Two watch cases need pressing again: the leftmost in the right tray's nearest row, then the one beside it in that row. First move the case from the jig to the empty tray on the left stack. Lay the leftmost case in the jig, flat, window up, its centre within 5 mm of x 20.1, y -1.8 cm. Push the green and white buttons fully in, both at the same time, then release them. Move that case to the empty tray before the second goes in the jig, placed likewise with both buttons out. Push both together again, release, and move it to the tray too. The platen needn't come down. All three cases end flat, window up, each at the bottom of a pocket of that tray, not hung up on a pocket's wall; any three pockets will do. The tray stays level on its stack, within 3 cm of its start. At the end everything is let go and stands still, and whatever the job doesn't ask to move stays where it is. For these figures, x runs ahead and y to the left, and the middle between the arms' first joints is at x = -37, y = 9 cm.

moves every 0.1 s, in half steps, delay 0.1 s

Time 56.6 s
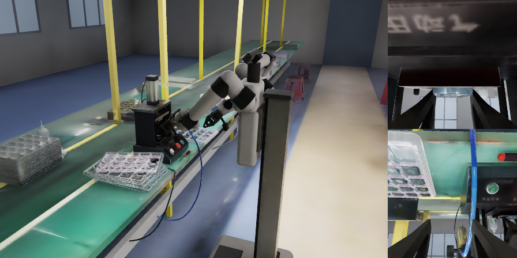C520 R517678762436572526463500407044e604576756 L445688739433570527462500407038e494627640

L504504500
L504504500
L504504500
L504504500
L504504500
L504504500
L504504500
L504504500
L504504500
L504504500
L504504500
L503498503
L503492503
L502484504
L500482500
L499478498
L497478497
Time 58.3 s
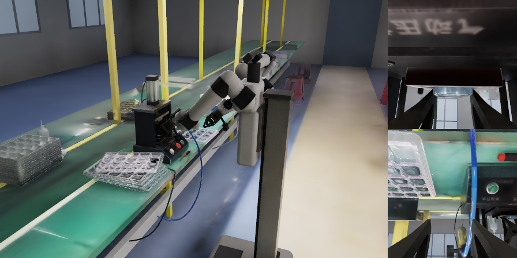C520 R517678762436572526463500407044e604576756 L446687739435571528462501408038e494627639

L517472489
L533468480496498502500
L548468463495494498500
L553464450496488495500
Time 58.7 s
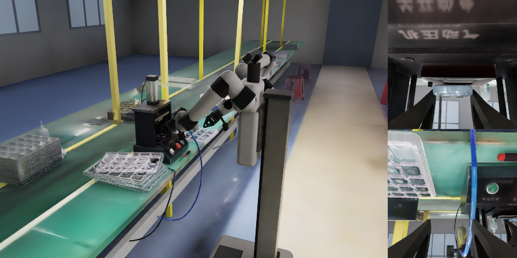C520 R517678762436572526463500407044e604576756 L453684737437572528461502408038e493627635

L544468443496488495500
L529476439495488493500
L506482429495488493500
L493484423494488496500
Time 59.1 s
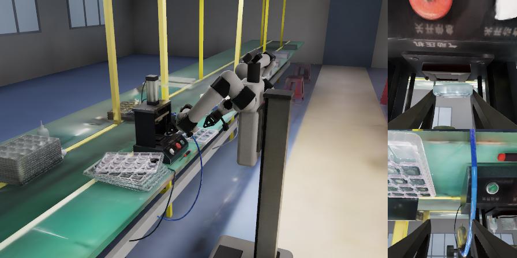C520 R517678762436572526463500407044e604576756 L463679728440577523467503406038e492626625

L474484409493486494500
L462482397494484491500
L441478381494482491500
L430478375494482490500
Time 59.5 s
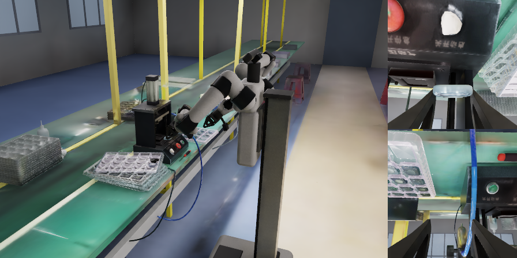C520 R517678762436572526463500407044e604576756 L461679710446583516475503403038e492622612

L420480373493482488500
L415480377494482490500
L411482383495482489500
L412484389495482487500
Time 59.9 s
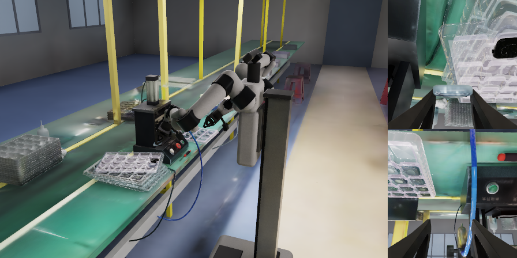C520 R517678762436572526463500407044e604576756 L449678687455589508487502401038e494613597

L422492409494484491500
L441494433496490495500
L465506467
L476508488
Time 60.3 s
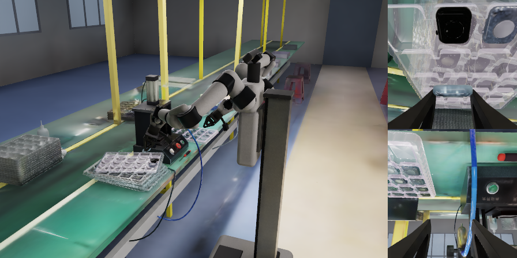C520 R517678762436572526463500407044e604576756 L436680670462593502497500400038e495608592

L484510498
L488512503
L491508504
L490504502
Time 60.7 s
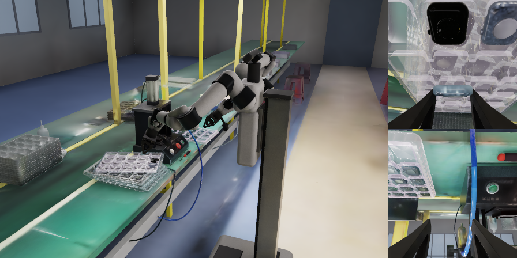C520 R517678762436572526463500407044e604576756 L435683669462592502497501400038e495609592

L490502502
L490500502
L493496503
L493492503
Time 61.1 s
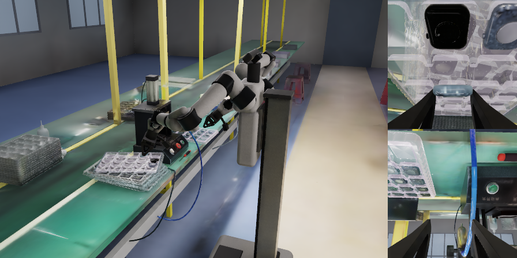C520 R517678762436572526463500407044e604576756 L435685669462592502497501400038e495610593

L492490501
L492490501
L494490500
L494492500
L496494500
L498496501
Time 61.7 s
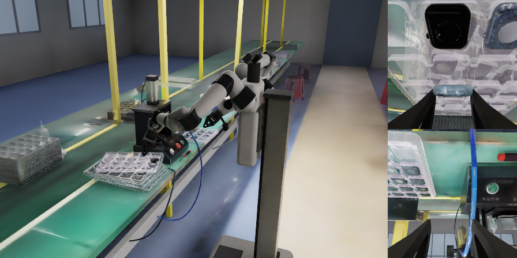C520 R517678762436572526463500407044e604576756 L434685669462592502496500400038e494611593

L498496501
L498496501
L498496501
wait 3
L498512501499500498500
L497522503498500494500
L499530503
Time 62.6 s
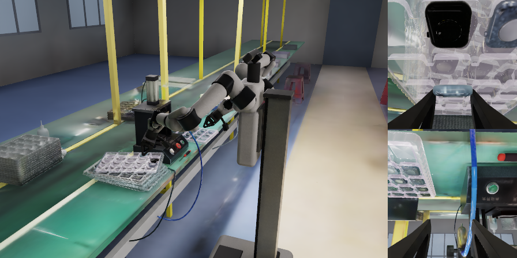C520 R517678762436572526463500407044e604576756 L434686670462592501496500400038e494611594

L502528504
L503526501
L504526500
L502522499
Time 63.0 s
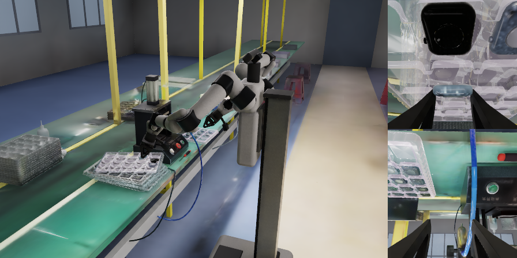C520 R517678762436572526463500407044e604576756 L433689670462593500496499400038e494613596

L500520500
L498514501
L496510502
L493504503
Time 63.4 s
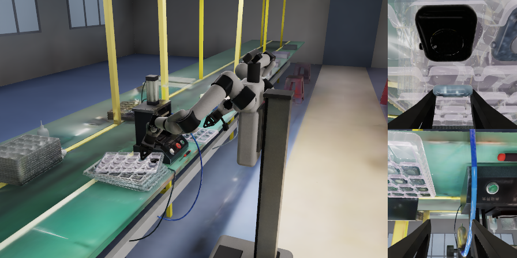C520 R517678762436572526463500407044e604576756 L432691670463593500496499400038e493614597

L492502501
L494502500
L493504503
L496504500502498499514
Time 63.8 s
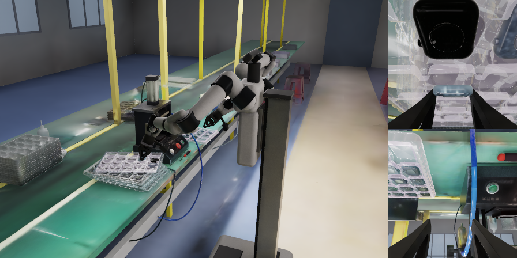C520 R517678762436572526463500407044e604576756 L431692670463593500496499400038e493615598

L498502501502498499508
hold
hold
hold
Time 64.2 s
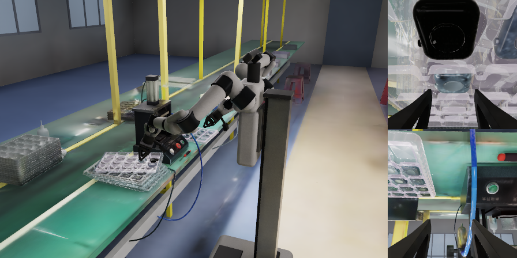C520 R517678762436572526463500407044e604576756 L430692670463593500496499400047e493615598

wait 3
L502486499
L506470498
L517464493499500503500
L524460495
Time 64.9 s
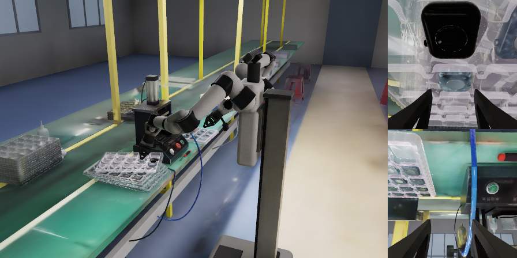C520 R517678762436572526463500407044e604576756 L432689671464593502496501400046e493613596

L546458492
L566456488496500502500
L556458488
L538466487497498503500
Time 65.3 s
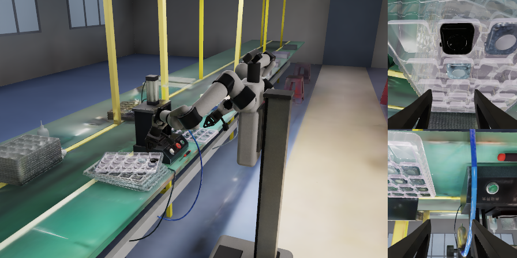C520 R517678762436572526463500407044e604576756 L441680672462592504495502400046e495608591

L518486486
L509502485
L505504491
L504504494
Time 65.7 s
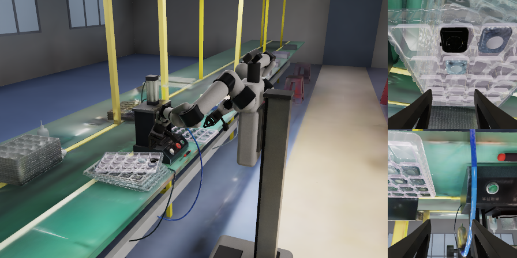C520 R517678762436572526463500407044e604576756 L444676670460592503496501400046e497605588

L504504494
L504504494
L503502497
hold
hold
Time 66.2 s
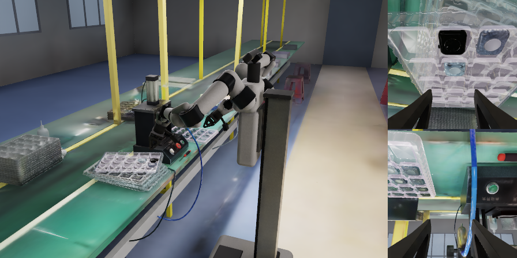C520 R517678762436572526463500407044e604576756 L444677670461592502496500400046e497605588

hold
hold
hold
hold
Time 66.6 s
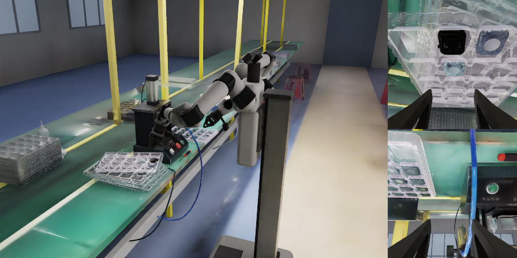C520 R517678762436572526463500407044e604576756 L444677670461592502496500400046e497605588

hold
hold
hold
hold
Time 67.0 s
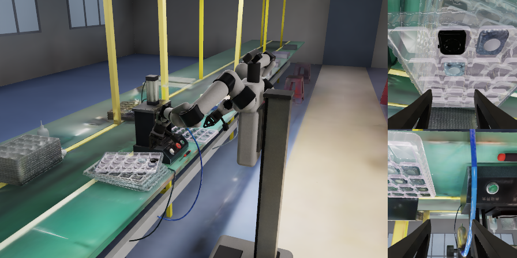C520 R517678762436572526463500407044e604576756 L444677670461592502496500400046e497605588

hold
hold
hold
hold
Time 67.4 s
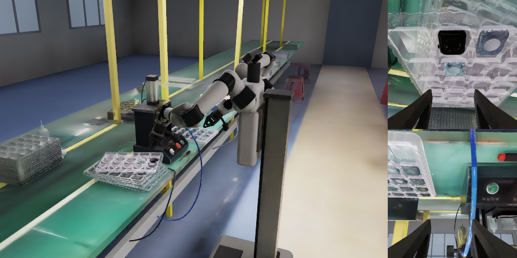C520 R517678762436572526463500407044e604576756 L444677670461592502496500400046e497605588

done
